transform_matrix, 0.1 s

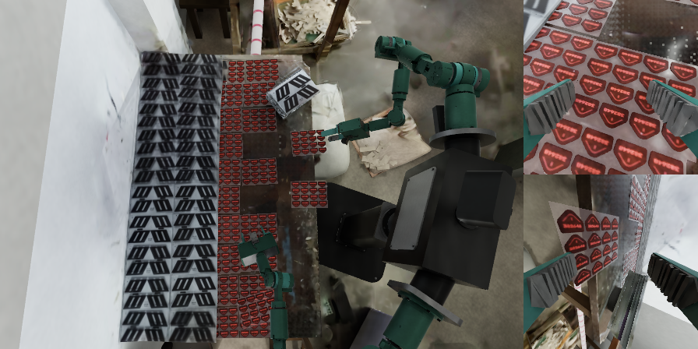R 299 -302 73, 78 33 -52, 48 20 85, 80. L 471 209 31, 40 -46 -79, -77 -64 -1, 80. Camera 408 244 1471, 8 -20 -98, -94 -34 0
right matrix: -0.389 0.483 0.785 0.299 0.921 0.201 0.333 -0.302 0.003 0.852 -0.523 0.073; gripper: 0.080
left matrix: 0.504 -0.765 0.400 0.471 -0.608 -0.644 -0.464 0.209 0.613 -0.009 -0.790 0.031; gripper: 0.080

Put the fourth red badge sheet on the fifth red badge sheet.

right matrix: -0.394 0.487 0.779 0.294 0.919 0.205 0.337 -0.305 0.004 0.849 -0.528 0.062
left matrix: 0.505 -0.765 0.400 0.471 -0.608 -0.644 -0.464 0.209 0.613 -0.009 -0.790 0.031
